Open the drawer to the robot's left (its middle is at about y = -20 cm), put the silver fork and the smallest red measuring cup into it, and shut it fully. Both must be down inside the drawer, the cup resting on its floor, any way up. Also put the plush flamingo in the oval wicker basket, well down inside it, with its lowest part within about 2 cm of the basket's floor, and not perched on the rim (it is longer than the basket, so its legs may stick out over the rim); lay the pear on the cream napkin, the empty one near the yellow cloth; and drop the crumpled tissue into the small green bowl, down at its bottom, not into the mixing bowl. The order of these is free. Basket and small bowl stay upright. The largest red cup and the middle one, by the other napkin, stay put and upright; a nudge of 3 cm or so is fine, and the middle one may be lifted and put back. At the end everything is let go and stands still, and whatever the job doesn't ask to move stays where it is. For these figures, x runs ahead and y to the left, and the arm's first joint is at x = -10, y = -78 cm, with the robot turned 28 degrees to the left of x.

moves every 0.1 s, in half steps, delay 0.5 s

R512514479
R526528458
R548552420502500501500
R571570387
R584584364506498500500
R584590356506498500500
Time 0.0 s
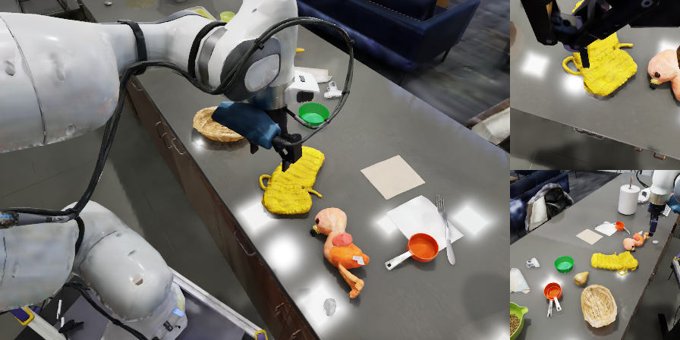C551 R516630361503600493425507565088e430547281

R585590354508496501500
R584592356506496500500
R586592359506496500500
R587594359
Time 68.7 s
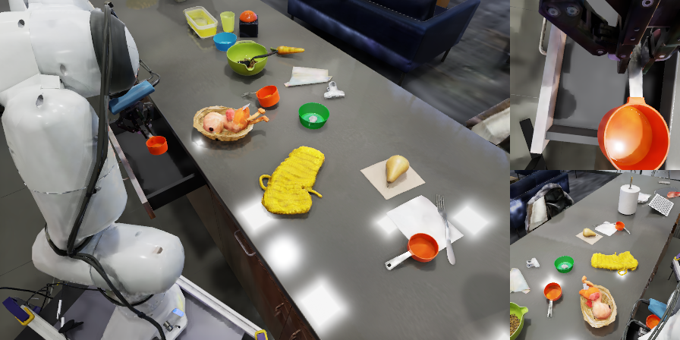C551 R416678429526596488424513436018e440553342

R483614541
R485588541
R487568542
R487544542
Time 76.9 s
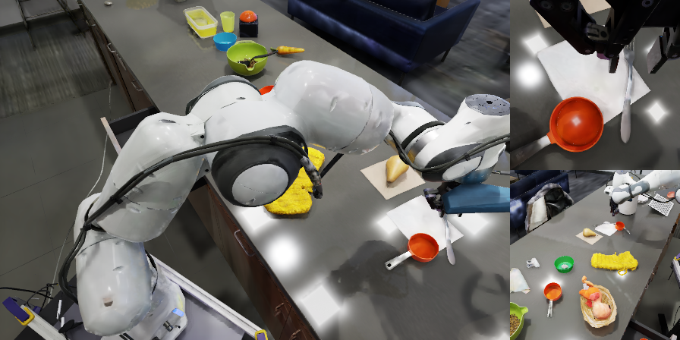C551 R634666349528596494405528512037e503573326

R517510511
R514506507
R509502505
R506498502
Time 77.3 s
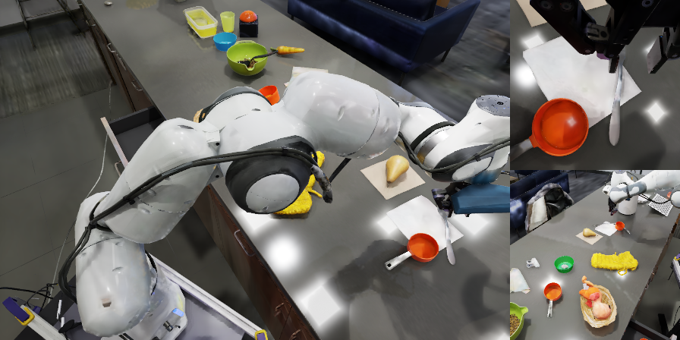C551 R638666350528596495405528512037e507578326

R500496500
R498496499
R496496499
R496498499
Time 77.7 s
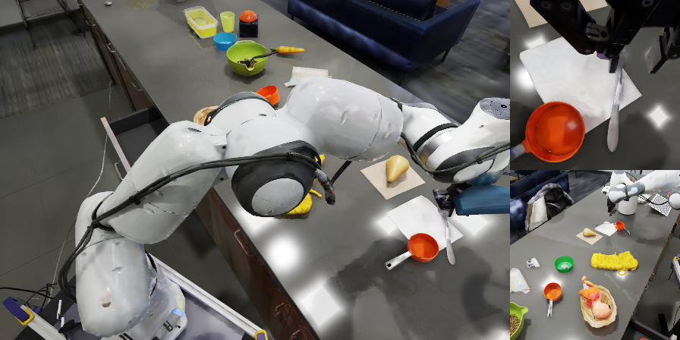C551 R640668351527596497404527510037e508580327

R494498498
R494498498
R494498498
R494498498
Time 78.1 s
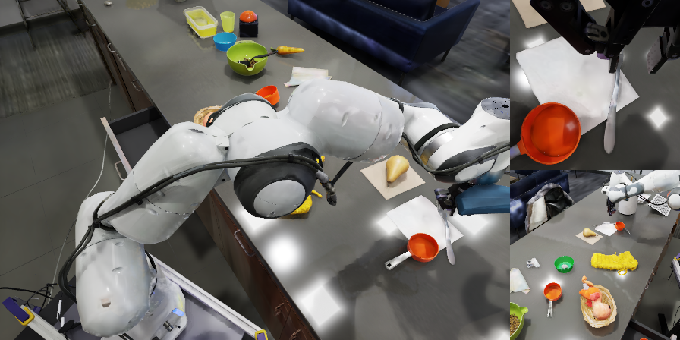C551 R641668352528596497404528510037e509581326

R494498498
R503520499509504503486
R509540499519508507486
R520572497533514510488
R534598495543518509500
R543608499532514505500
R550610503520510499500
R550592514508504495500
R546576525505502493500
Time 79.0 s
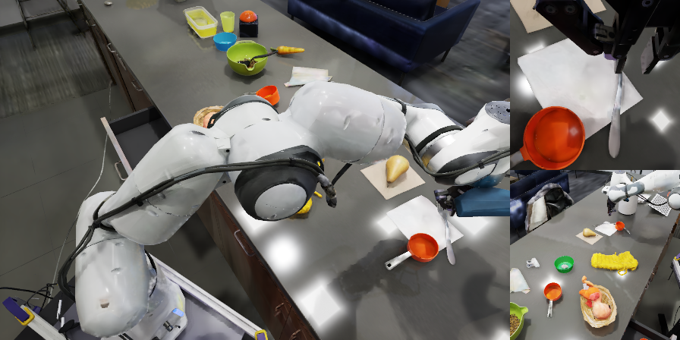C551 R640670352525597502404525514024e510582325

R542556526503500492500
R540542519501502492500
R535526510501502492500
R531516507501502492500
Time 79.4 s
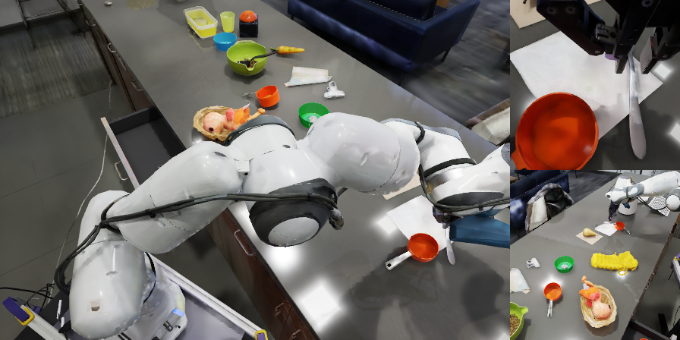C551 R642684350519597515404515524023e515589320

R528510506501502492500
R524508504501502492500
R522508504500502494500
R520510503500502494500
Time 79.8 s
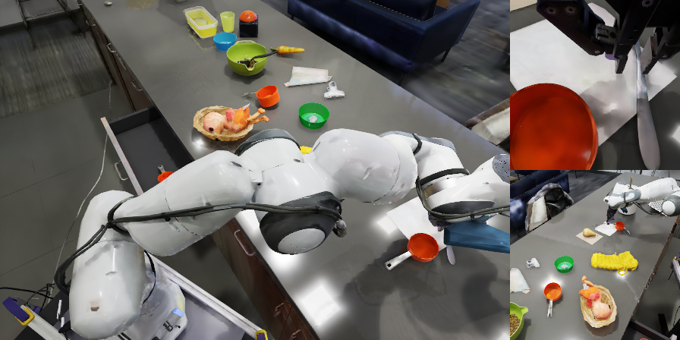C551 R644692352519597516404515524023e518597321

R518510502500502494500
R512510502
R508506503
hold
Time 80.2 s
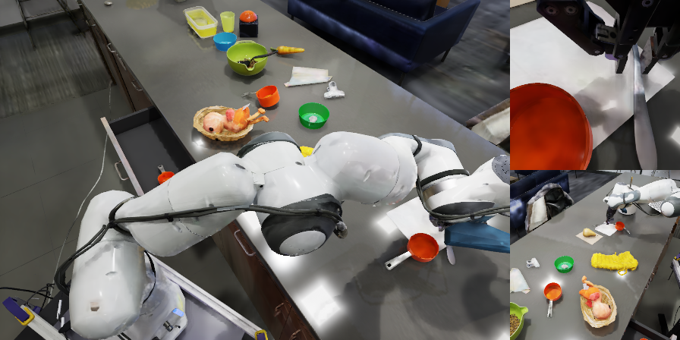C551 R645692353520597516404516524023e519598321

hold
hold
hold
hold
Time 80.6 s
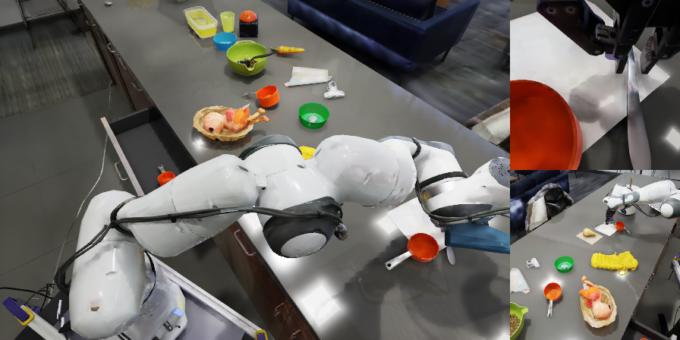C551 R648694353523596516405518524023e520600321

hold
R497498497
R497498497
R498498495
R498498495
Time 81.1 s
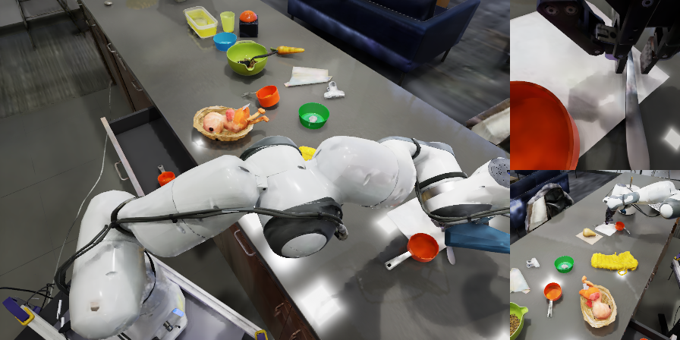C551 R648694353523596516405519524023e520601321

R498498495499500502478
R497498497499500502478
R497498497499500502480
R496498499499500502490
R496498499499500502492
R496498499499500502492
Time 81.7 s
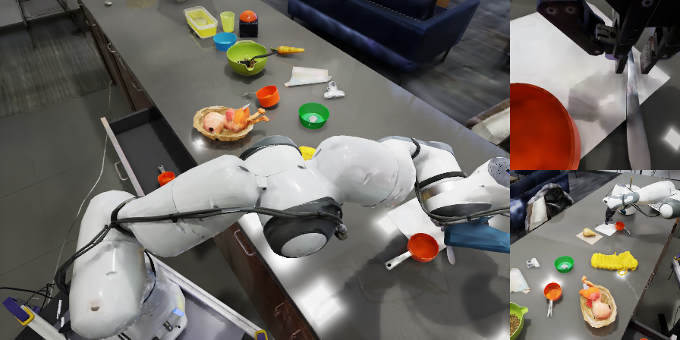C551 R648694354523596516405519524021e520601322

R496498501499500502492
hold
hold
hold
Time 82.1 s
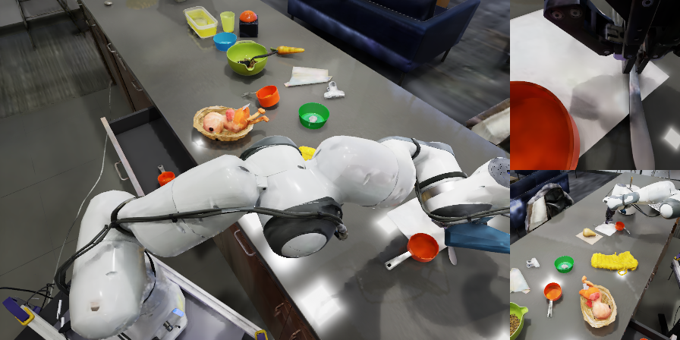C551 R648694353523596516405519525008e520601321

hold
R498470499
R500440500
R483396506
R463364514
R409376535498498499492
R356402552
R301442568497496503492
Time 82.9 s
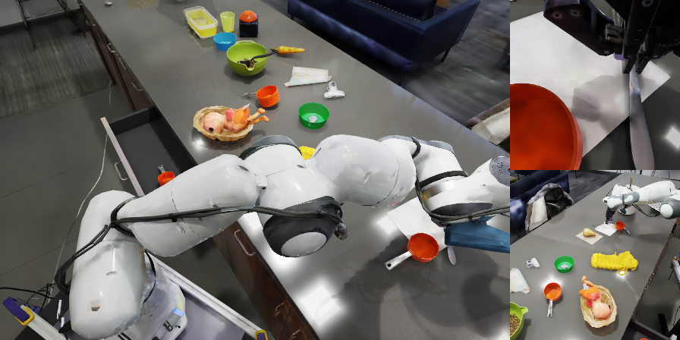C551 R648693353522596516405518525008e519599322

R268470575
R247488574496496499492
R229506565494494500492
R221518558493494502492
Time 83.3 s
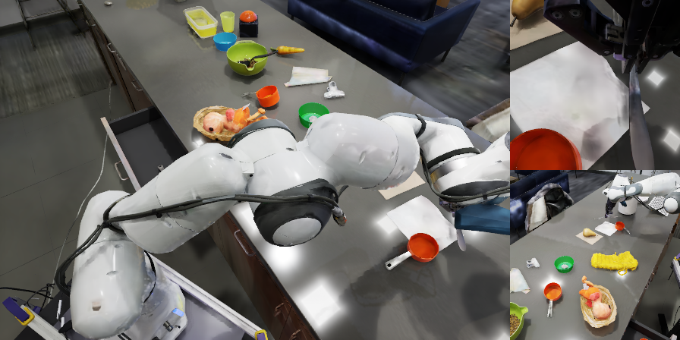C551 R644675357523596517405518525008e514589322

R226514557494494500492
R240496565498494495492
R252480571499492491492
R260472574501492492492
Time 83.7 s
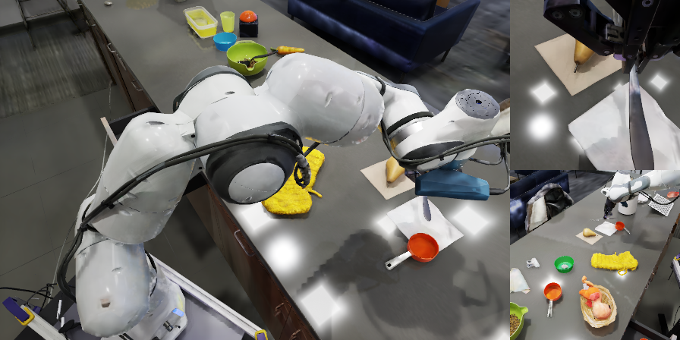C551 R620665373523596519405518524008e497567325

R266470576502492490492
R271470578502492490492
R275470580502492490492
R279472581503492491492
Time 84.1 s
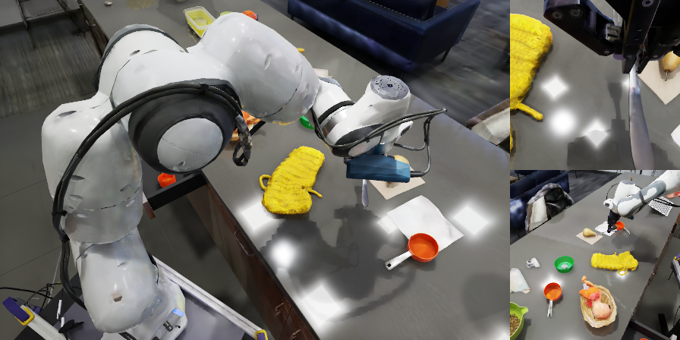C551 R582668385518597516404515522008e477553324

R283472582503490491492
R284472583503490491492
R286474584503490491492
R287474582502492490492
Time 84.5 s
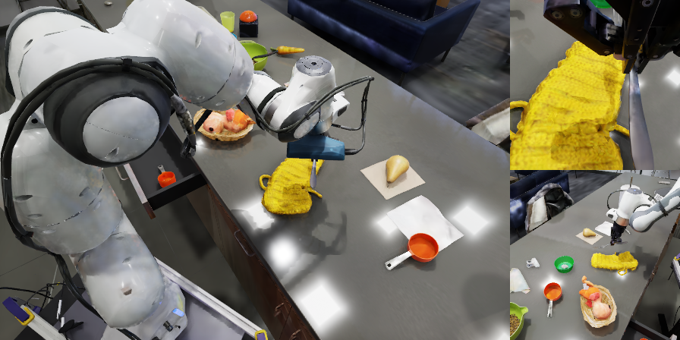C551 R547665398518597516403514520008e460546318

R289476583501492492492
R291474583501492492492
R292476586500492494492
R294474593500492494492
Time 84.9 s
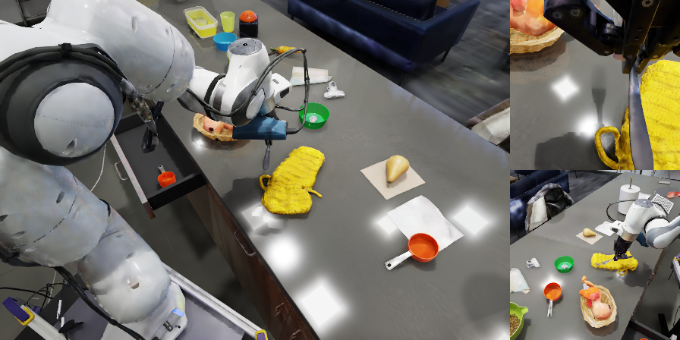C551 R514662412518597517403515517008e448543313

R293474599499490496492
R291478607499490496492
R288482614501492498492
R286488620500492500492
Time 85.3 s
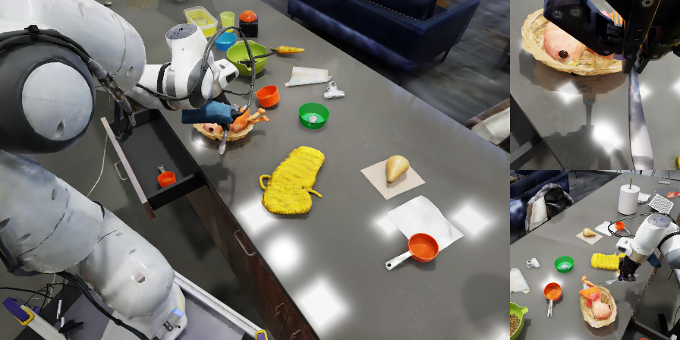C551 R476659425519597518402516515008e440543312

R283492623499492502492
R290522621499492504492
R297552618499492504492
R335616602498494506492
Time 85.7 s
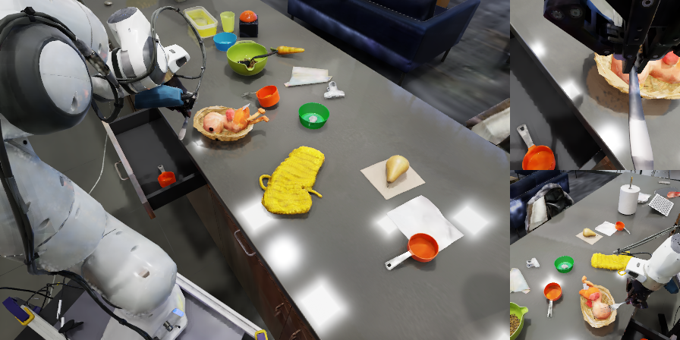C551 R449655435521596519403519512008e438544315

R369668584498494506492
R419712564498494506492
R450732550501494504492
R466716541502494505492
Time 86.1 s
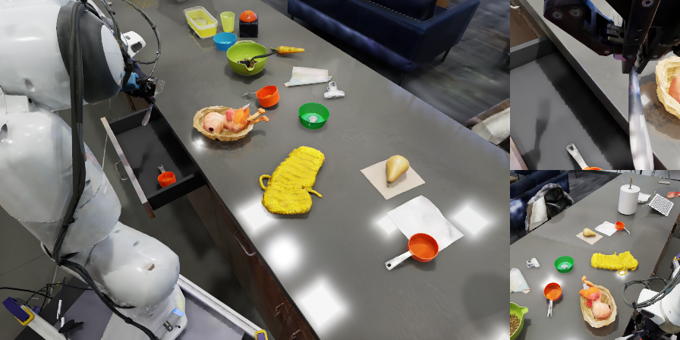C551 R419653448522595520403521510008e441547330

R468692535504494506492
R465664532506492507492
R463648531508492507492
R462624529508492507492
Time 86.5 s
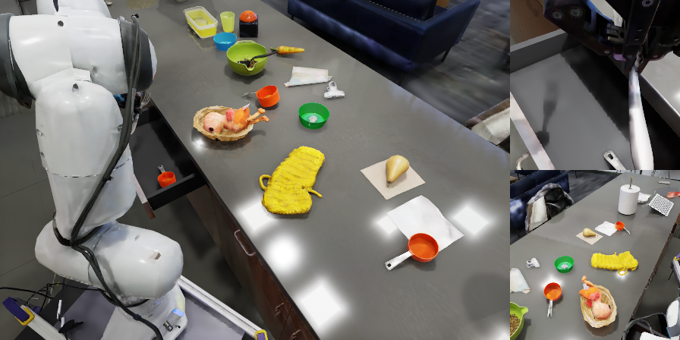C551 R403675455523596518403521508008e443559352

R463608527506494507492
R463582525506494507492
R463562525506494507492
R464538523508492507492
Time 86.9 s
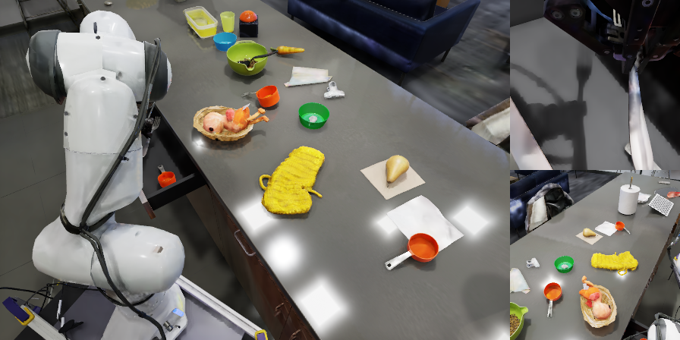C551 R403705456523596516403522508008e442573366

R465520521508492507492
R467510520508492507492
R468504518506492507492
R467504516506494507492
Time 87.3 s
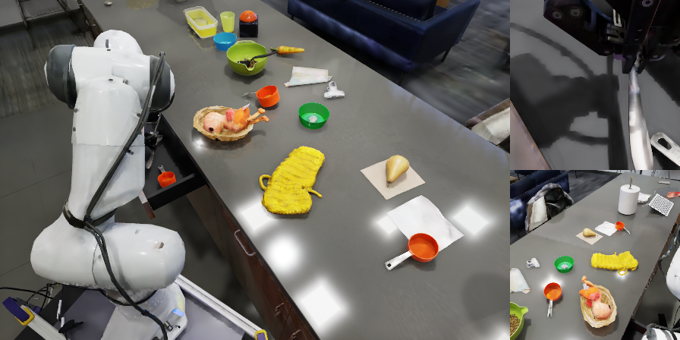C551 R403721457523596516403522508008e440582373

R467504514506492507492
R471506509504494506492
R481506506502496505492
R492504504
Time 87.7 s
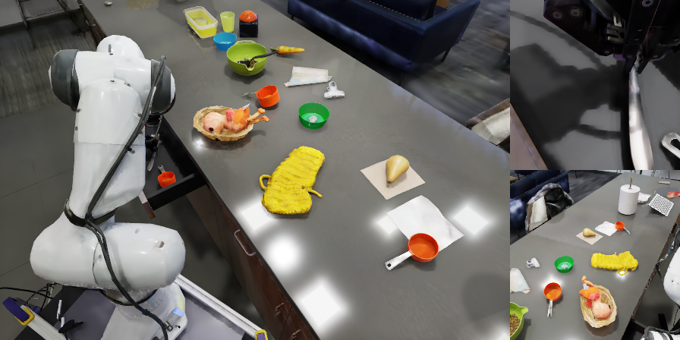C551 R403724458523596517403522508008e440585375

hold
hold
hold
hold
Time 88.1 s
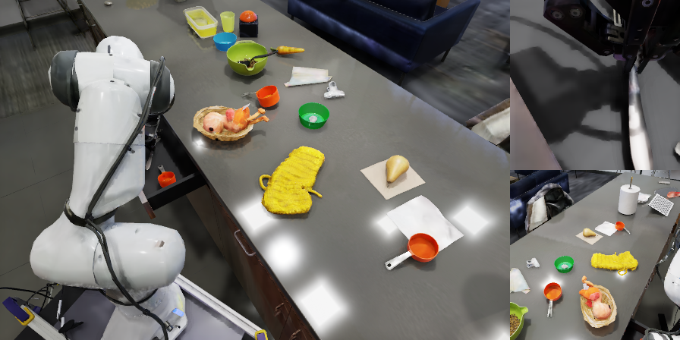C551 R399724459520596519402519506008e439585375

hold
hold
hold
hold
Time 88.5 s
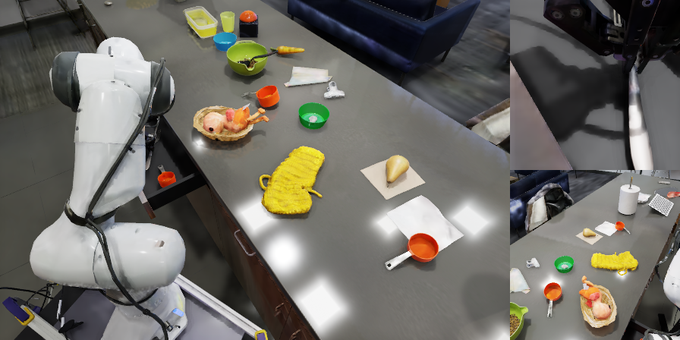C551 R399725460519596520402518506008e439586375

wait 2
R497498497
R497498497
R497498497500500500522
R497498497500500500522
R499498497500500500522
R499498496500500500513
hold
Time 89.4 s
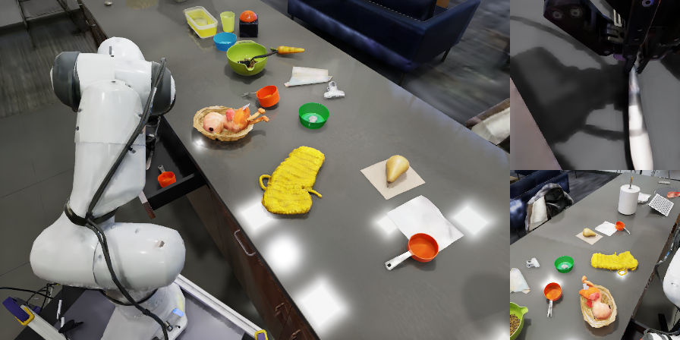C551 R399725460519596520402518506008e439586375

hold
hold
hold
hold
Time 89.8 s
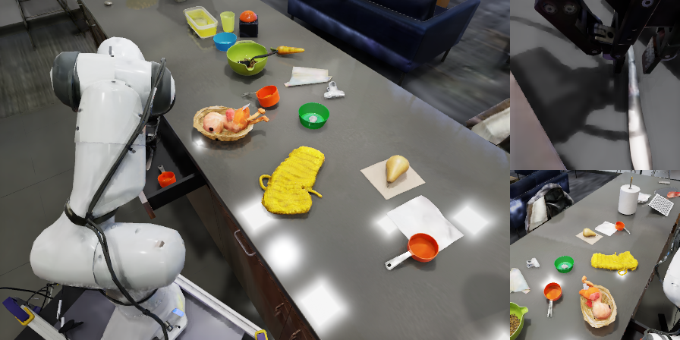C551 R398724460519596520402518506029e439586375

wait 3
R502470501
R502444501
R501402498
R502370494498504499500
R487362465500518500500
R473368439502530501500
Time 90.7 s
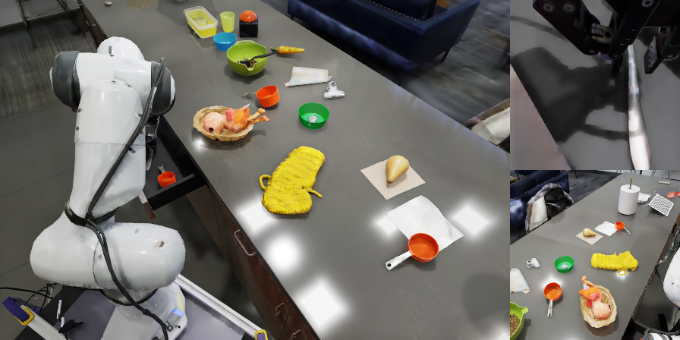C551 R398724460519596520402518506030e439585375

R440410395504542501500
R416448363506552502500
R398478343509560503500
R389492336512566502500
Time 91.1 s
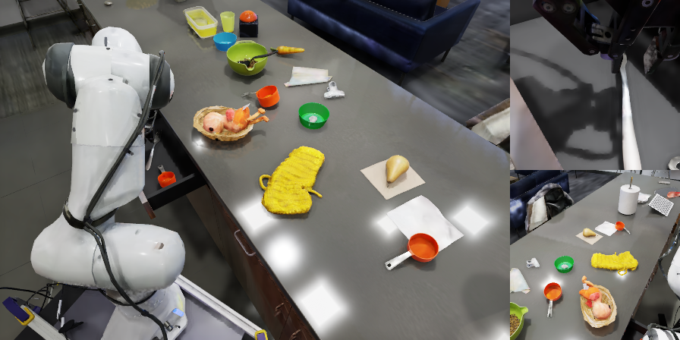C551 R397709462517596523402515509030e440577370

R395506345515570499500
R405516359518574498500
R431552396518572496500
R453588430519568494500
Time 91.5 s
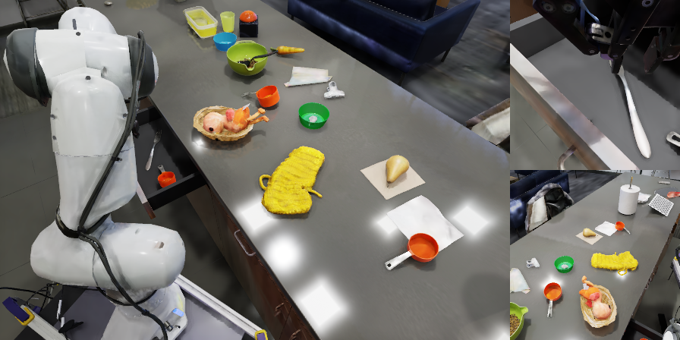C551 R388698450518595524404511527030e437567361

R481622472517556494500
R494648498513546494500
R512640526508532495500
R520620544506522496500
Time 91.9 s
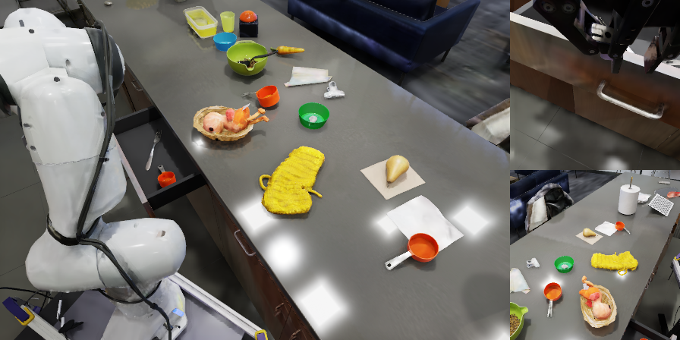C551 R370700426523594524419505558030e426564355

R531580556503514497500
R537548562503506499500
R542524564
R549514565
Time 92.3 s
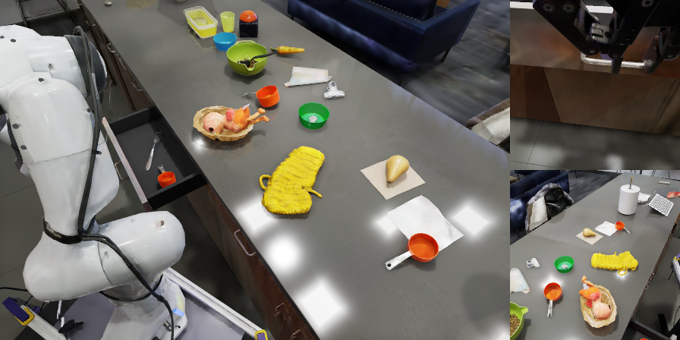C551 R367714417531592524438501578030e417569357

R574510576
R601508590
R621508601
R633506608
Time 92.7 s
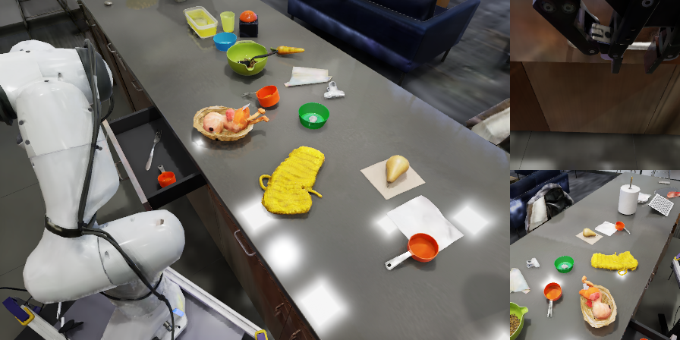C551 R374725422535591523444500583030e415576363

R637504610
R633504608
R626504604
R617506600
